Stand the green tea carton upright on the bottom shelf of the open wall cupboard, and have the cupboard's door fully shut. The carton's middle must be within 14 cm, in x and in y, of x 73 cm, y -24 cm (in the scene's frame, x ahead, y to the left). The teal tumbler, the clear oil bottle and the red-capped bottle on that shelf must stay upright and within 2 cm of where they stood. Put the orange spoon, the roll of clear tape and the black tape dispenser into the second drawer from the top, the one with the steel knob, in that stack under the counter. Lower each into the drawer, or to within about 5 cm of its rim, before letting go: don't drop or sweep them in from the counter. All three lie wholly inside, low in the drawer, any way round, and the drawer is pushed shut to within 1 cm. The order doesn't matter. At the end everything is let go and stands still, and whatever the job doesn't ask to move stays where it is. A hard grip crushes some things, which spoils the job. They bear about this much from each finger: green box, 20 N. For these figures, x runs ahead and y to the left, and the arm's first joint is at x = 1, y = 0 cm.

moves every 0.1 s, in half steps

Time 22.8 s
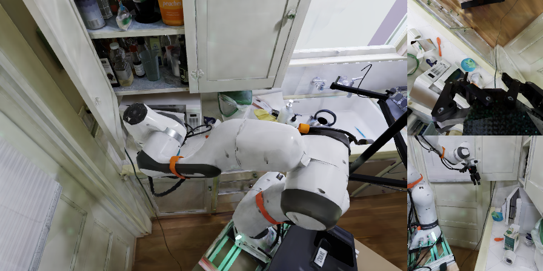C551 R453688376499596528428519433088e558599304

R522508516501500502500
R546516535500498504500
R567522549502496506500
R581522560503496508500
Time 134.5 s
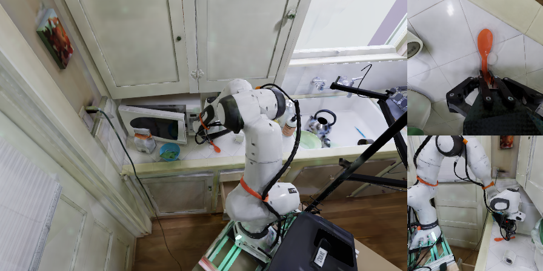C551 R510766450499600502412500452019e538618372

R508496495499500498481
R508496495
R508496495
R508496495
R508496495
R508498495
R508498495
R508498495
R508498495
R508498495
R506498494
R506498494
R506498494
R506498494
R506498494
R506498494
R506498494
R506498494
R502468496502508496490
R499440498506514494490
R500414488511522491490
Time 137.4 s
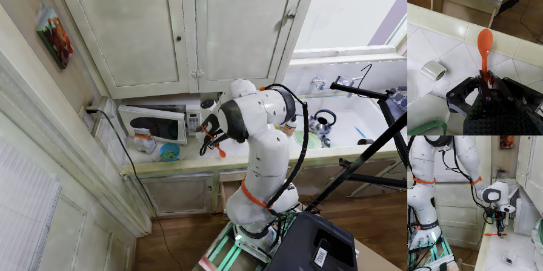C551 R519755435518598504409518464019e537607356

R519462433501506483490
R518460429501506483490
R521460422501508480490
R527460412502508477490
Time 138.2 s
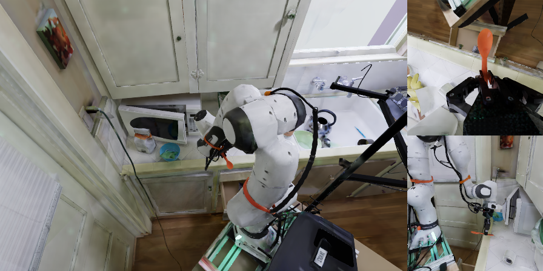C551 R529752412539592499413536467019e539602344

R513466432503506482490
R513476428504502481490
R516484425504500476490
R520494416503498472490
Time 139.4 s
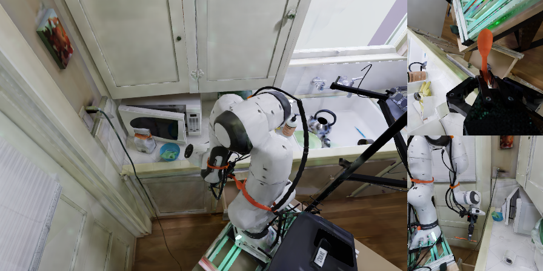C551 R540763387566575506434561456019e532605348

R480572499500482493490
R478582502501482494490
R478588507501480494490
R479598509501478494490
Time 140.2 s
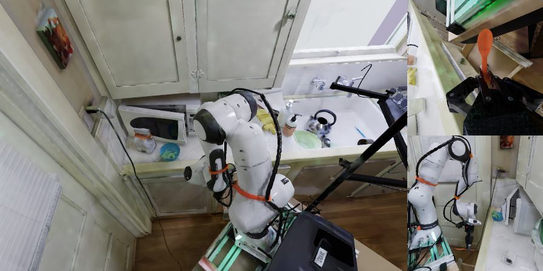C551 R542785385569570519451564441019e517622367

R493582514499484498490
R497586514499484498490
R499590517500482500490
R503598519498480501490
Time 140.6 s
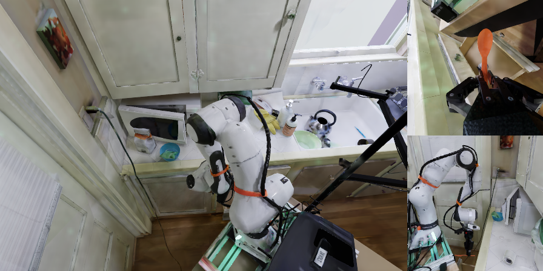C551 R545796386568569525460564435019e510634374

R499580517498486501490
R505584518497486502490e451586520
R507588522497484502490e455588519
R512596526498482504490
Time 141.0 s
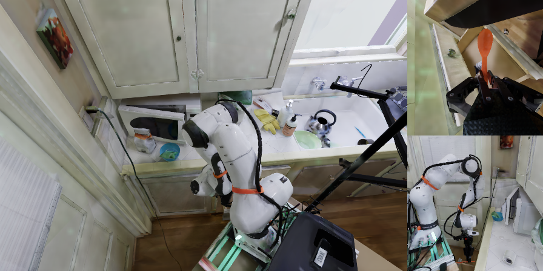C551 R549807387567569529467562429019e506645379

R506578520498486504490
R510582520496486505490
R512586523496486505490
R515588526496484505490
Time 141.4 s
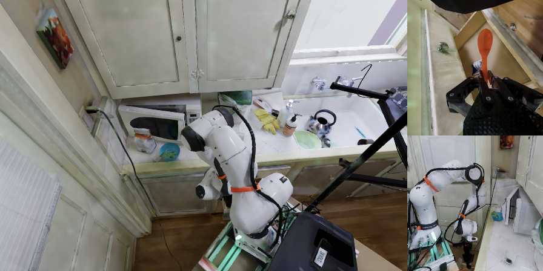C551 R553817389564569533473560425019e504656382

R511576524496488505490
R509572521496490505490
R505564518497492507490
R502556518497494507490
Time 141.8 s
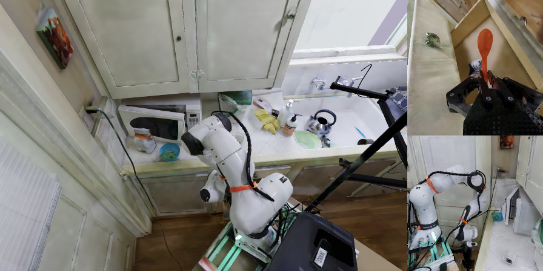C551 R557825391562570535479558422019e503665384

R501550516497496507490
R498542515497498507490
R495538515497500507490
R494532513497500507490
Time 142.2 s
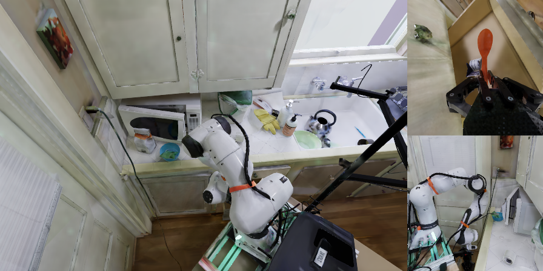C551 R559831392560571537482557420019e503671385

R494530513499500506490
R495528510499500506490
R495528510499502506490
R492522510499502506490
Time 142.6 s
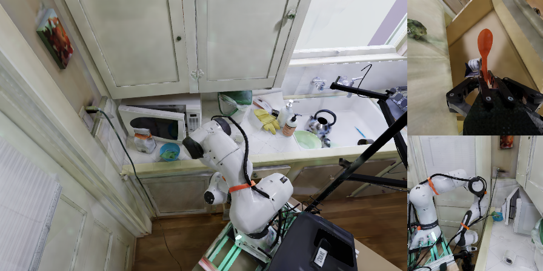C551 R560834392560571537484556419019e504674386

R490518511500504507490
R488512510500504507490
R487510509500504507490
R487508509499506506490
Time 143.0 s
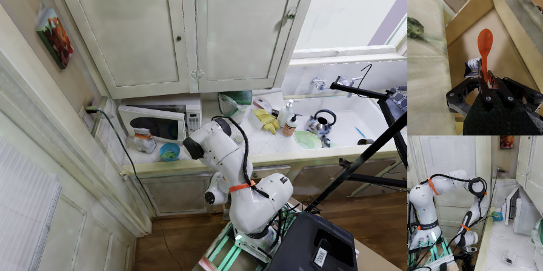C551 R560835393559571538484556419019e504675386

R487508509499506506490
R488506508500504504490
R493504504
hold
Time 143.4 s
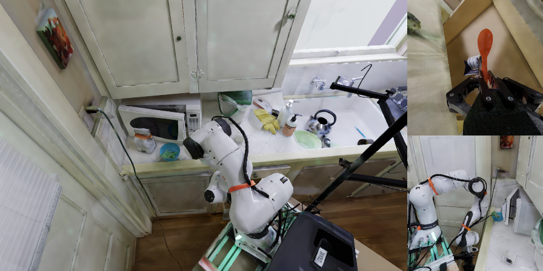C551 R558836394558573537481555419019e504675386

hold
hold
hold
R502498499500500500518
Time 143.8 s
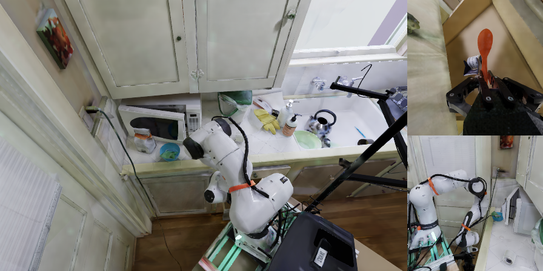C551 R558836394558573536481555419019e504675386

R500498500500500500518
R500498500500500500518
R500498500500500500510
hold
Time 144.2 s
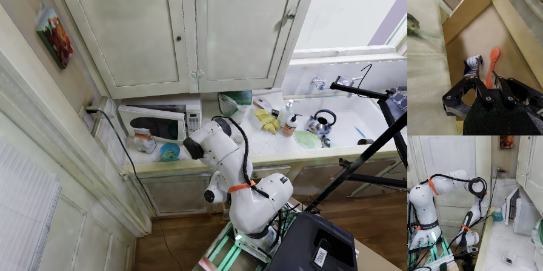C551 R559836394558573536481555419037e504675386

hold
hold
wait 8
R483454492507514500500
R467408486514528503500
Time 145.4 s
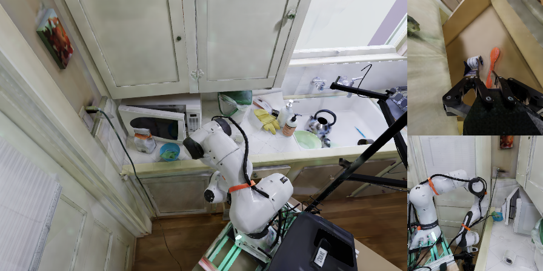C551 R558835393559573535478557421037e504673386

R450364477519540507500
R436334474522544508500
R450364477516530506500
R458356475513530506500
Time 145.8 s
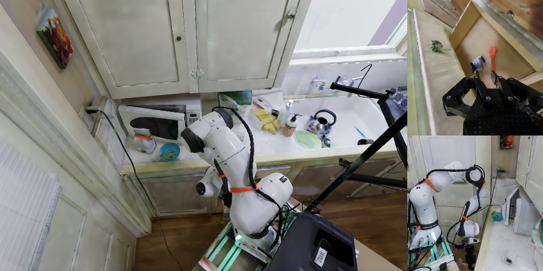C551 R550818392562572530461562432037e504655382

R466352472512532504500
R468336473508536505500
R465320479504534507500
R479358485500520504516
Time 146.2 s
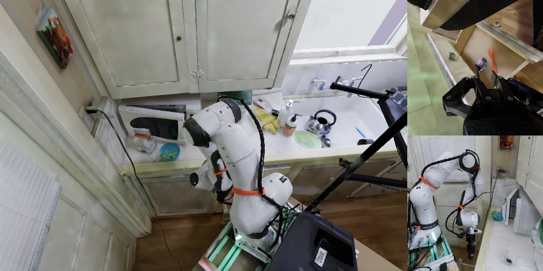C551 R544799390564573522447564444038e509636374

R490352488494518506516
R500346488488518508514
R506330494479518509518
R509314503474514512514
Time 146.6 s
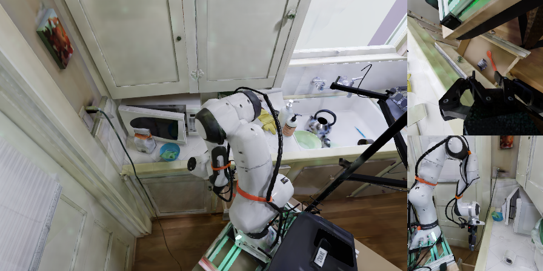C551 R540781390562578511437557448060e521617363

R517354501481506507529
R528354513482498509518
R535358521478492510516
R542366554478480514508
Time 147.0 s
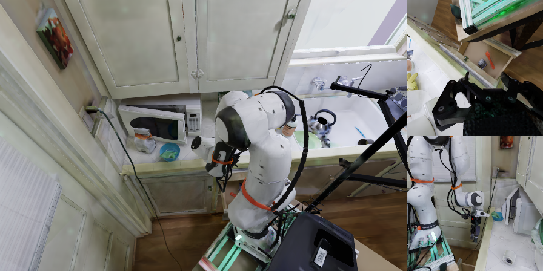C551 R540762396554584503432547444084e536604348

R546374587483470518500
R551406591490466518500
R549438587495466515500
R540466584498466515500
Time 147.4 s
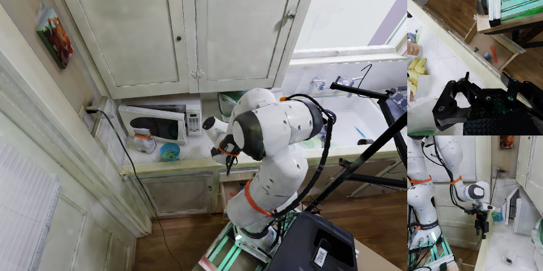C551 R545749411544590508436538433084e545599337

R529484560498474508500
R531488563499472506500
R534490571500470504500
R539490587502466506500
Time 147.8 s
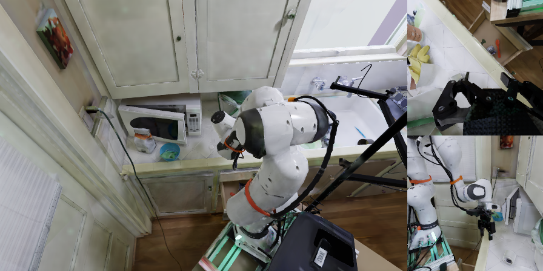C551 R548746421535592515442535426084e548599337

R539494575502472503500
R542496577502472503500
R542498580504472502500
R543496586504470502500
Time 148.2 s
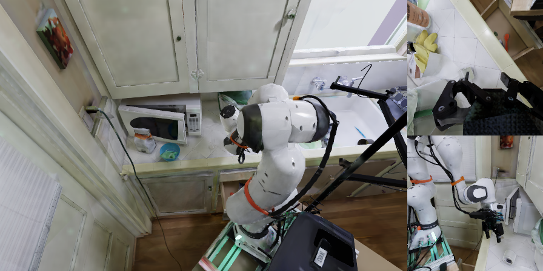C551 R551744430529593522448535422084e549600339

R540500574502474499500
R538502566502476499500
R531504559502478499500
R526506552500482500500
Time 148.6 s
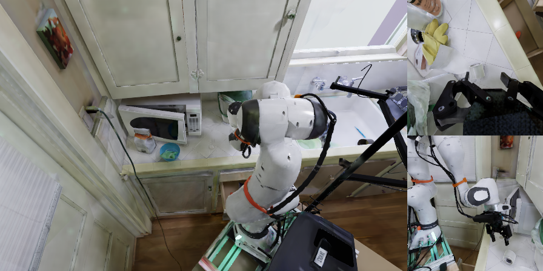C551 R556742441524593529456537418084e549601344

R525506546499484498500
R522508538499486498500
R521508532499488498500
R519510526497490499500
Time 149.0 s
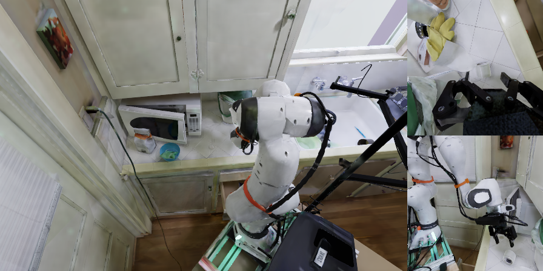C551 R558741447520592533461538416084e549602347

R518510524496492498500
R517510522496492498500
R514510522496492498500
R511510517496492498500
